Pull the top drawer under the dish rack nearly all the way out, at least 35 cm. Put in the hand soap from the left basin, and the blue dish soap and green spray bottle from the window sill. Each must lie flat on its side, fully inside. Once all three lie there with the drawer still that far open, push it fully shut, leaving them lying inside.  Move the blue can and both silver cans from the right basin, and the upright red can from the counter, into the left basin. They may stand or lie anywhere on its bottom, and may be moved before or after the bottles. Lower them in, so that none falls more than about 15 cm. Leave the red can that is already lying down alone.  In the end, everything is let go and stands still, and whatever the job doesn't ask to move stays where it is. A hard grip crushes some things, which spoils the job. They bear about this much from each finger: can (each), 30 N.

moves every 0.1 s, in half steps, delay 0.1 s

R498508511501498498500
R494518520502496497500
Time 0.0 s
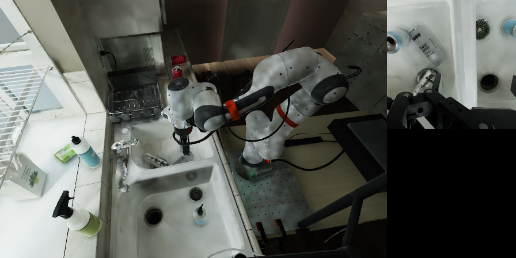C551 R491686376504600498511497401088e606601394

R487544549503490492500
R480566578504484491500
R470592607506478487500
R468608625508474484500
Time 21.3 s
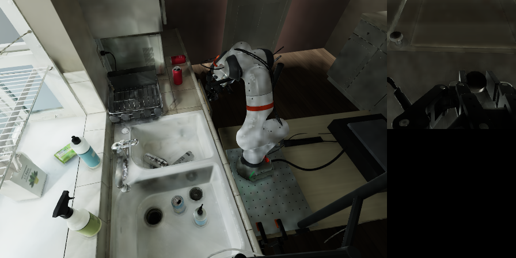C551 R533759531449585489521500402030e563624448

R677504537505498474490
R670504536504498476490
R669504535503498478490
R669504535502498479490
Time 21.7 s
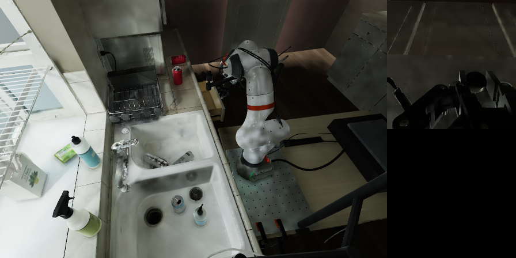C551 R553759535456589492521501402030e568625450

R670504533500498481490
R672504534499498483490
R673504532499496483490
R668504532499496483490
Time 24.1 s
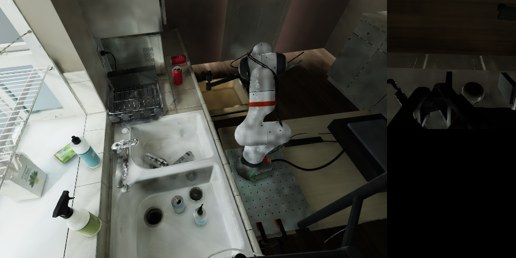C551 R607760546470595493522500402062e583635458

R497494498
R497494498
R498496496
R498496496
R498498496
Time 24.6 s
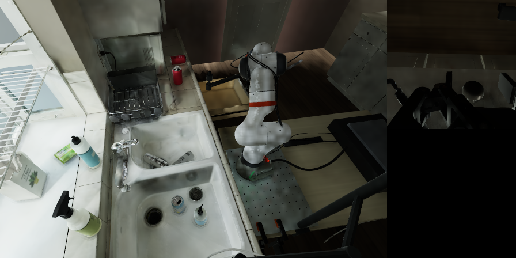C551 R607759546470595493522500402062e583634458

R498500496
R499500494
R499502494
R498500496
hold
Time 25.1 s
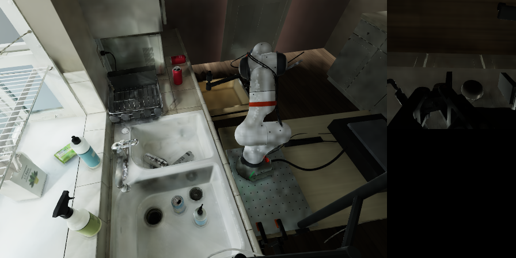C551 R607759546470595493522500402062e583634458

hold
hold
hold
hold
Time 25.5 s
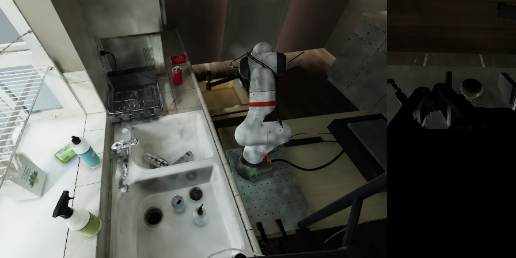C551 R606759546470595493522500402062e583634458

hold
R503492502499500497500
R505482503501500496500
R507452507503502488500
R511426509505502482500
R502394523506510473500
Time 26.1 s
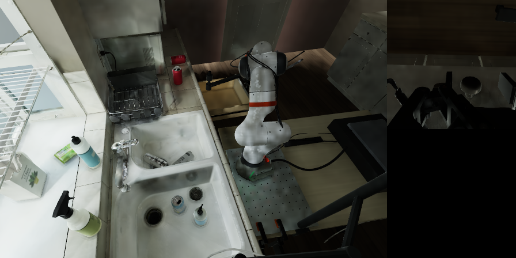C551 R607755546473596493522499402062e581632456

R493374536508518467500
R460372543508532467500
R430378545508540467500
R390398526505548477500
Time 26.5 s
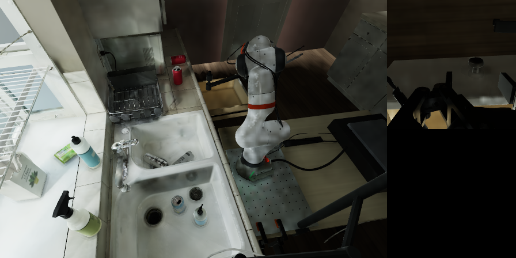C551 R605737551488599497512498401062e575624450

R362416510505552484500
R342428492506554492526
R336434480507556497526
R332434475507556500523
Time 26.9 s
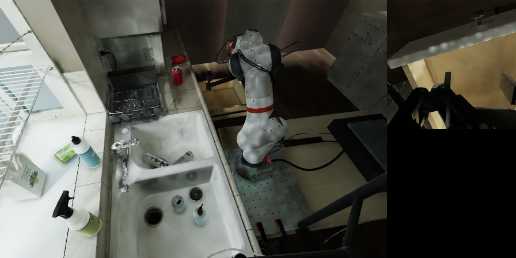C551 R579722553496600500483500402074e565617441

R330432474506558502513
R330428474506558502500
R329428476506558502500
R329428476506556502500
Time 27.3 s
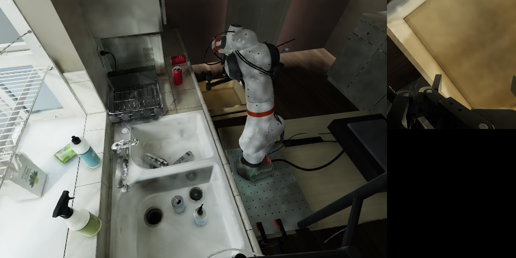C551 R554713549496600503458501409088e559612432

R331428477504556501500
R331428477504556501500
R330426481503558499500
R329424483503556502500
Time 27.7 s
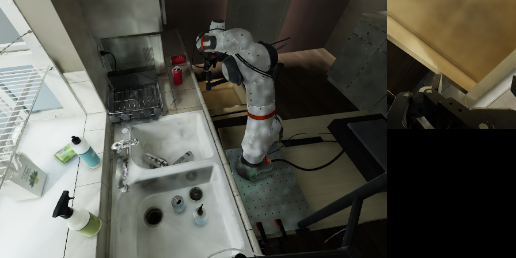C551 R526703544495600507434502425088e555609425

R327426486503556502500
R325428485505552503500
R325432485508550503500
R336444488509546504500
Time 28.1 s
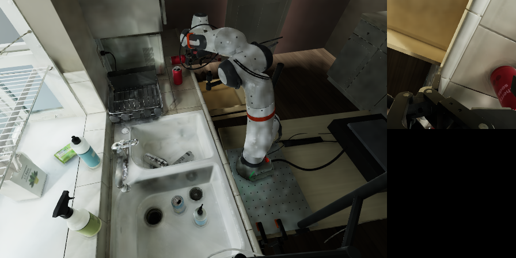C551 R499691538493599510416500446088e550610421

R346452490511542502500
R381468498509532501500
R413480505506522499500
R451492513505514496500
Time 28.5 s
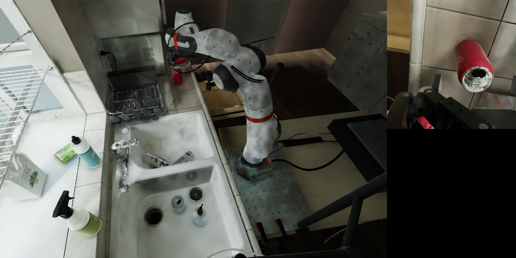C551 R476683534491598517406498465088e544611419

R475498517503508495500
R486502517502504494500
R488502514
R488502514
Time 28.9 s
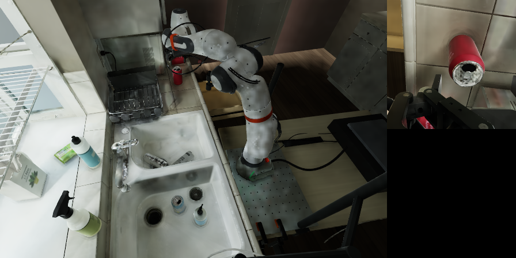C551 R474682534492598517405498468088e542613419

R488502514
R490500512
R494496508
R499494504
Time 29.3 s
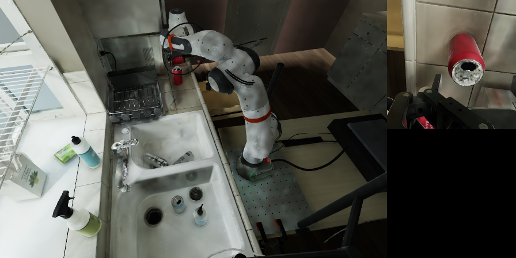C551 R473683535494598518405500469088e540614420

R502494501
R501496498
R501498496
R501500496
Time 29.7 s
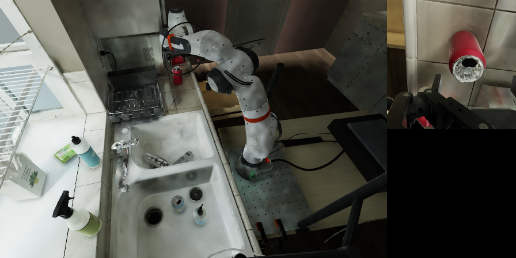C551 R473682536495598518405501469088e540615421

R499500494
R499500494
R499500494
R499500494
R499500494
R499500494
R499500494
R501500496
R499500494
R501500496
R501500496
R501500496
R501500496
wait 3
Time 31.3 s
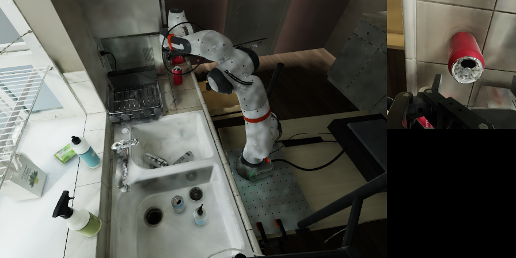C551 R473682536494598518405500469088e540615421

hold
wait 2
R499522509
R496544517
R494576527
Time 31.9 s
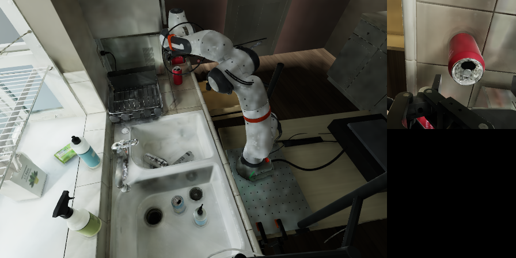C551 R473684535495598517405500469088e539615421

R489602538
R486610543
R486608543
R488584540
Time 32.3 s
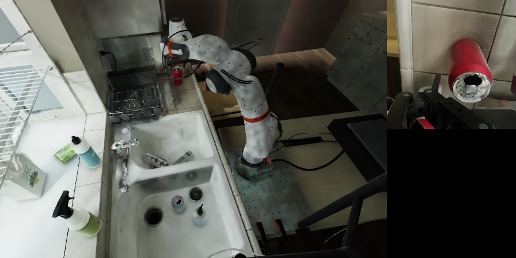C551 R473696537496598517405501469088e537617422

R489562536
R490536529
R491518525502498504500
R490508522501498506478
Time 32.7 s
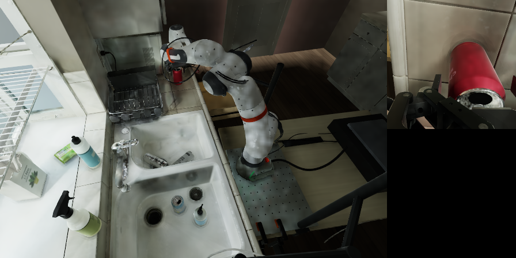C551 R473705539496598517405502469088e535620425

R490506522501498506478
R492506523502498504481
R493506522502498504491
R492492519
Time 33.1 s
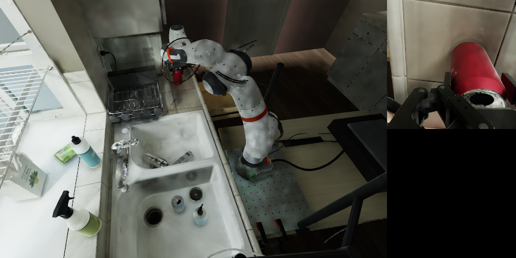C551 R472705539495598517405500468066e535621425

R494478513
R496456507
R496438499
R503434492
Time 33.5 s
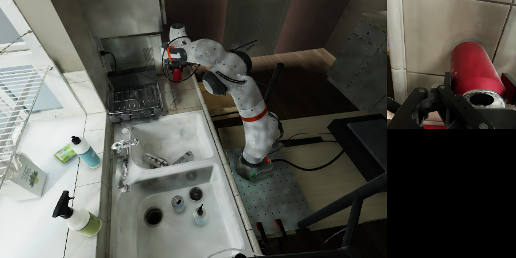C551 R471702541493598518405499468066e535621425

R508436488
R513452487
R515470488
R517486489499502494500
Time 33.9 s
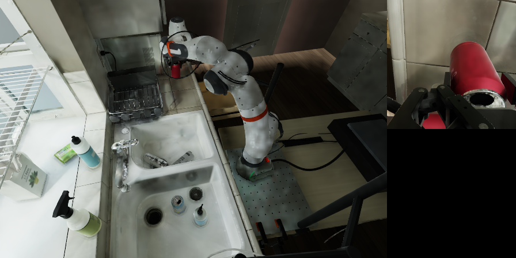C551 R470695541491598519406498467066e536620425

R515492491499502494500
R515494491499502494500
R515494491499502494500
R512492493
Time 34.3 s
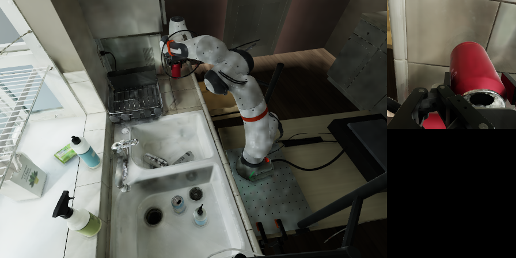C551 R471694541492598518406498467066e536619425

R506494494
R502496494
R499500494
R499502497
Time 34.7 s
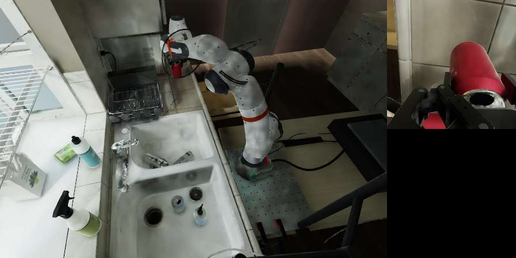C551 R472693540494598518405500468066e537619424

R501504498
R503504499
R503504499
hold
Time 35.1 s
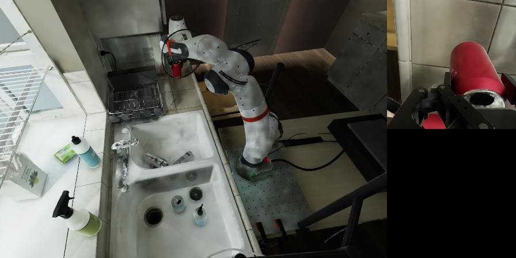C551 R472693540494598518405500468066e537619424

hold
hold
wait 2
R499516502
R499532502
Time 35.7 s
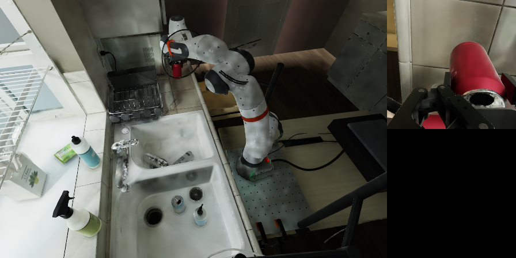C551 R472694540494598518405500468066e537619424

R498554503
R495570504
R493566507
R490558508
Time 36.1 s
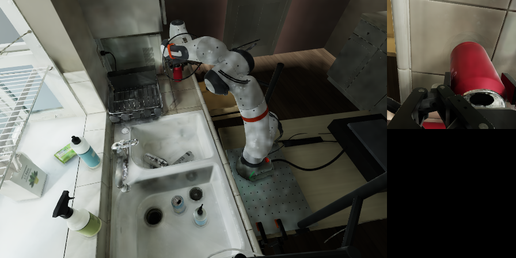C551 R473701539495598517405501469066e536619424

R490538512
R488520511
R487510513502498504514
R487508513502498504514
